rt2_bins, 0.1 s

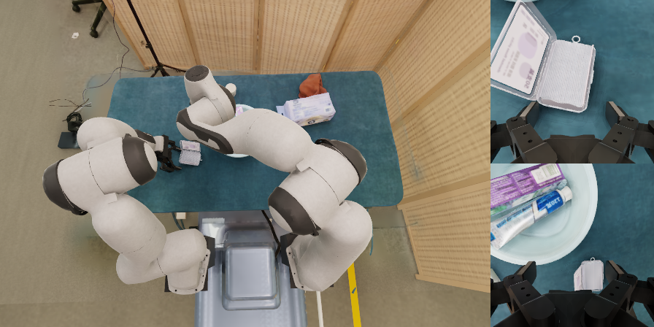R 463 135 192, -7 1 -100, -97 21 7, 85. L 408 305 14, 0 -55 -84, -100 -2 1, 80. Camera 17 3 1126, 31 0 -95, -3 -100 -1

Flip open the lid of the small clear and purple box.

0 127 125 130 128 128 128 1 128 134 140 128 128 128 14
